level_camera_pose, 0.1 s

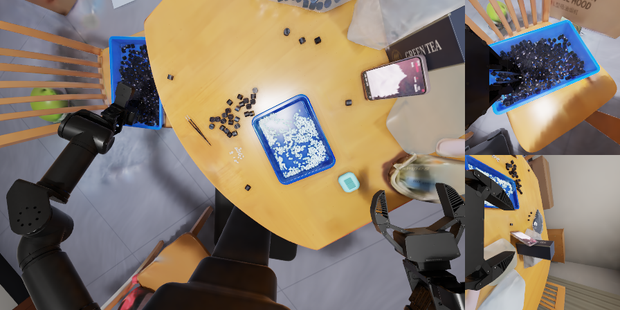R 240 496 -146, -21 31 93, 98 1 22, 94. L -577 910 -17, -10 97 23, 87 20 -46, 15. Camera 695, -20 96 -22, 98 20 0
R560624213479531593598501522094 L356728246490597523587520454015

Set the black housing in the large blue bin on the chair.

L355736245489597522587520454011
